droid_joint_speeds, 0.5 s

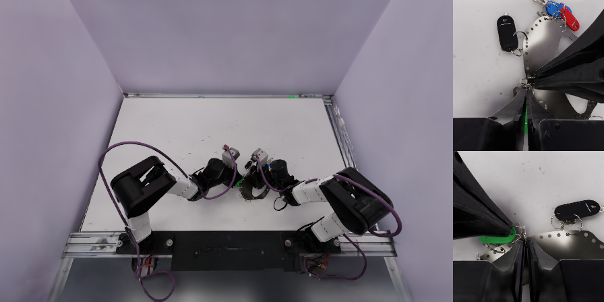R joints 31 90 18 41 -17 3, 261 -86 25, 55 68 -49, 69 -70 -19, 2. L joints -50 107 37 44 5 -23, 262 -51 33, 51 -74 -44, -64 -67 39, 4. Camera -110 11 854, 52 -1 -86, -1 -100 0

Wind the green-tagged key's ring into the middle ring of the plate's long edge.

[-0.02, 0.01, 0.01, 0.00, -0.01, -0.01, 1.00, 0.00, -0.02, -0.02, 0.00, 0.00, 0.00, 1.00]
